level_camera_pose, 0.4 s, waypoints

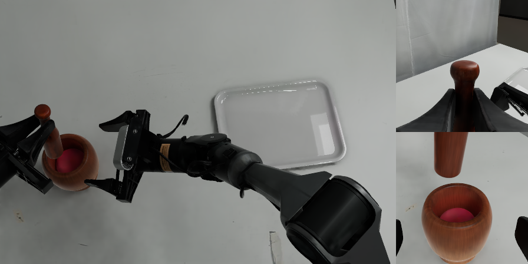R -175 833 290, -91 39 15, 16 -1 99, 100. L -244 711 297, 59 18 79, 80 1 -60, 17. Camera 973, 0 93 37, 100 0 0
R456708323409539515516499599100 L439678324559518579580501440017

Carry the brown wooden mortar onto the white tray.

R438720324406531516516500599100 L439678324559518579580501440000
